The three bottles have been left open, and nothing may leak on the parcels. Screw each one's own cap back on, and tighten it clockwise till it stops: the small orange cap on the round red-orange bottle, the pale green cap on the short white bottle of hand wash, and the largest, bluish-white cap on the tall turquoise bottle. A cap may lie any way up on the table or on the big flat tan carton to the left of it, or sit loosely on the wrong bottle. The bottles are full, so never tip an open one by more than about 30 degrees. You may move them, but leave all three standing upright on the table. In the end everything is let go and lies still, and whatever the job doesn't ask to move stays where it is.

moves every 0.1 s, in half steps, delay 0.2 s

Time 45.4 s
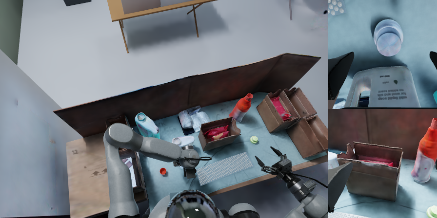C562 R619747321456524586589499546099e598769199 L525806316498599513401499488092e446693321

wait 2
L500532506
L501564513
L495584511
L495584513e502572501
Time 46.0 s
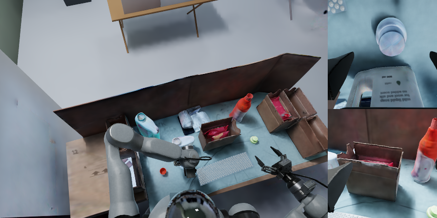C562 R619747321456524586589499546099e598769199 L525810318499599514401500489092e446696321

L495566511e497564497
L495548505
L497522505
L498508499
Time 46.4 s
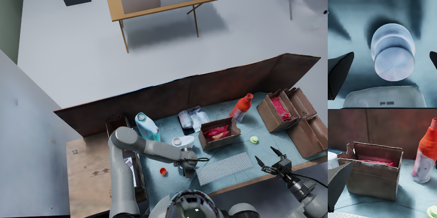C562 R619747321456524586589499546099e598769199 L525825320498599513401500489092e447707321

hold
hold
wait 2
L500502500500500500460
L500502500500500500460
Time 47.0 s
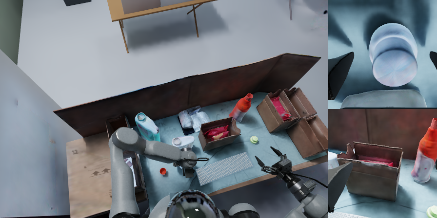C562 R619747321456524586589499546099e598769199 L525826320498599513401500488092e448708321

L500502500500500500460
L498500499500500500460
L498500499500500500460
L498500499500500500460
